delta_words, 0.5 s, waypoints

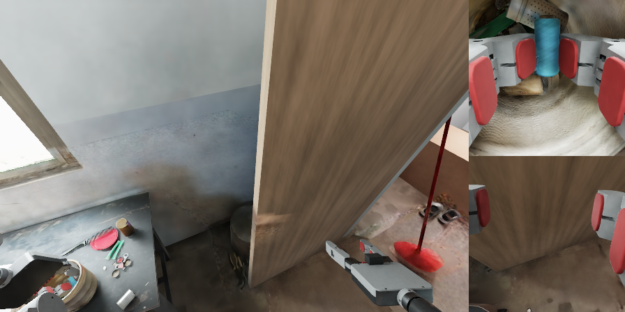R 411 758 306, 0 67 74, 100 -2 1, 106. L -591 864 214, 7 98 21, 62 -21 76, 23. Base. Camera 921, 0 70 72, 100 0 0

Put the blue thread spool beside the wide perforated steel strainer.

R right 0 L left 5 up 22 near 10 tipnear 5 ccw 1 tipleft 1 close 1 B500500501
